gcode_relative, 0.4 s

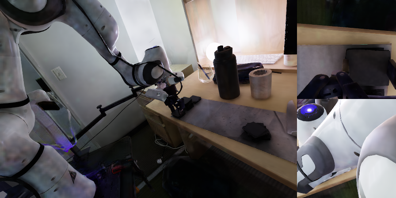R 485 262 25, -1 0 -100, -43 90 0, 54. Camera 387 -373 457, -1 91 -42, 91 -17 -38

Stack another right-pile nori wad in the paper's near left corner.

G91 G1 X-0.2 Y0.1 Z-0.5 A0.0 B0.0 C0.0 S13.9
